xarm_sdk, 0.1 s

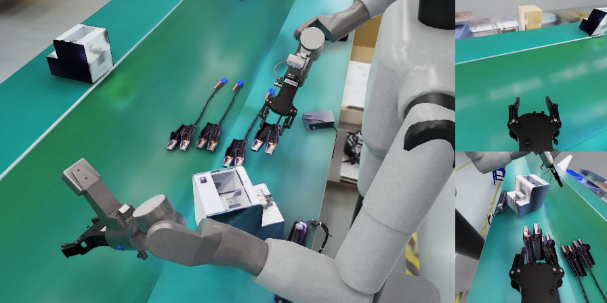R 298 -140 98, 19 80 -57, 98 -12 17, 47. L 575 338 114, 79 -22 -57, -27 -96 0, 70. Camera 136 787 797, 23 -73 -64, -96 -29 0
right.set_servo_cartesian([297.5, -140.4, 97.7, 163.5, -53.9, 96.7])
right.set_gripper_position(570)
left.set_servo_cartesian([574.7, 338.4, 113.6, -179.7, -55.1, -16.0])
left.set_gripper_position(850)

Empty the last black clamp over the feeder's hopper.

right.set_servo_cartesian([297.2, -143.6, 68.3, 179.3, -55.2, 82.9])
right.set_gripper_position(29)
